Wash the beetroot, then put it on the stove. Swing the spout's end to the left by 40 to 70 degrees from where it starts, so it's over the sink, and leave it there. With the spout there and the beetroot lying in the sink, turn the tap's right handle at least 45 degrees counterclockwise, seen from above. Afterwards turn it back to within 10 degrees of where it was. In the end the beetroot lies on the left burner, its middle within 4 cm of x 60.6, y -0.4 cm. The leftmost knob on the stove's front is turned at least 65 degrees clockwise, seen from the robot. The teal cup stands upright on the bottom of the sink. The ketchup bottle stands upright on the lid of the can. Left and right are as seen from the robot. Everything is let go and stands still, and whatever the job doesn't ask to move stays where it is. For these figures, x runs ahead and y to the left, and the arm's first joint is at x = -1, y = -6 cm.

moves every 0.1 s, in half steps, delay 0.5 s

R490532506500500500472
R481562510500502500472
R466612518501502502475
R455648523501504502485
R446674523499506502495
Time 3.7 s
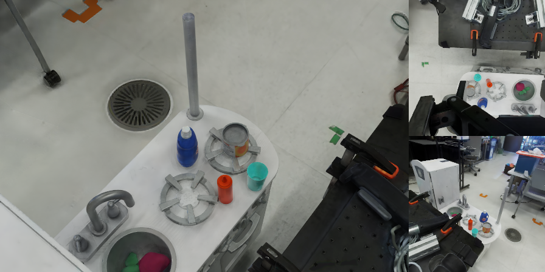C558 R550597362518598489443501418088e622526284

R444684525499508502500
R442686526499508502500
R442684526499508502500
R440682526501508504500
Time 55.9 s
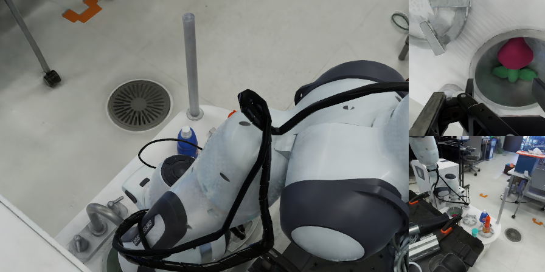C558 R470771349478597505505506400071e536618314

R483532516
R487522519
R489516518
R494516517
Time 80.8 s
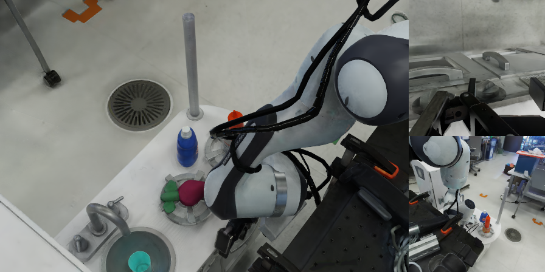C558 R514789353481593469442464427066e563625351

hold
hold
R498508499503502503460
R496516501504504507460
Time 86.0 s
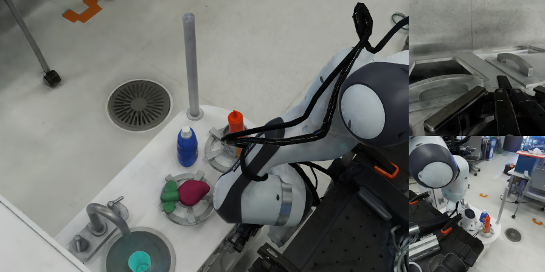C558 R518801356478593471442464427000e567636350

R495424488497498497540
R493424488497498497540
R491424485498498499538
R493444486498498499529
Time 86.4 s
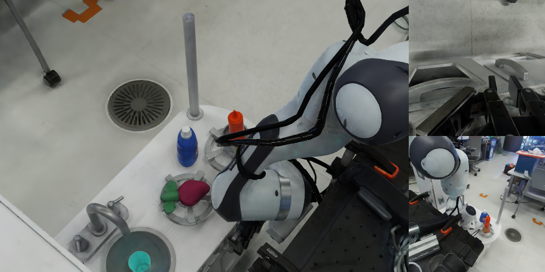C558 R519797355483593469442465427021e564631349

R497466487498498499519
R499484489500498500510
R498494491
R495500495
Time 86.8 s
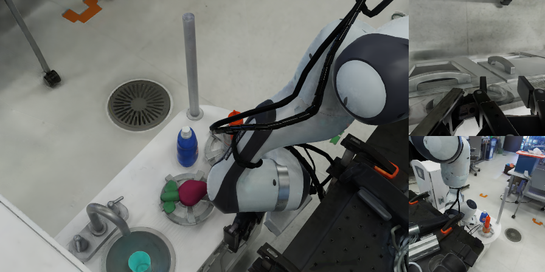C558 R517787354484593468442465427046e562622351

R492500498
R492500500
R494500500
R493500502
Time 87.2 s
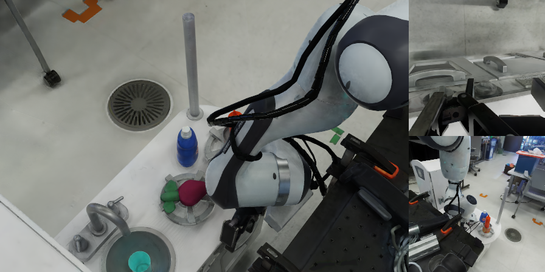C558 R517781353485593467442465427071e561616351

R495500503
R495500503
R495500503
R496502501
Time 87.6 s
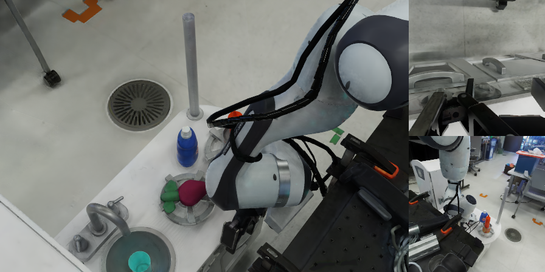C558 R518781352485593467442465427071e561616351

hold
hold
hold
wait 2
R500472500
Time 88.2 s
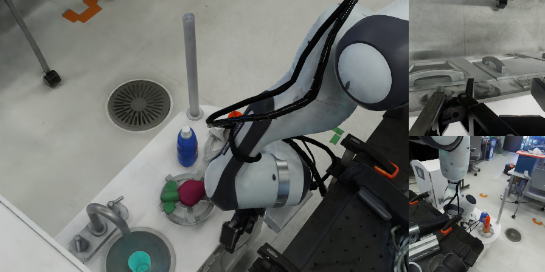C558 R517781353485593467442465426071e561615351

R502444501
R502410499
R505384497
R510376494
R515378491
R518410488
R520442487
R518468486494502498500
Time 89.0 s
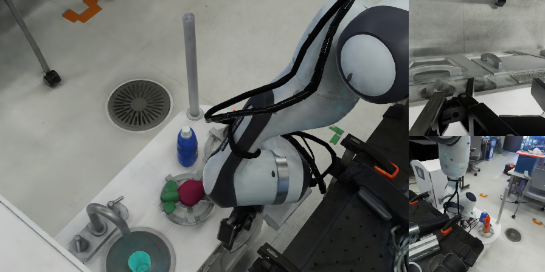C558 R515776353484593468443465426071e561610351

R516484488494502498500
R511490490494502498500
R506490493
R503490495
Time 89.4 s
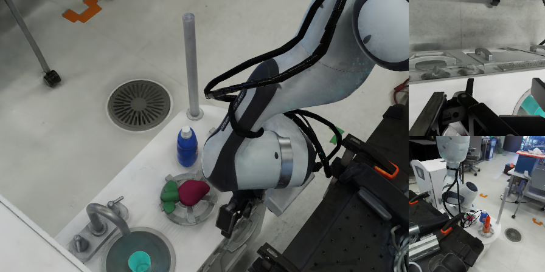C558 R515762354484594469443465425071e562597351

R499490496
R499492498
R500496500
R500498500
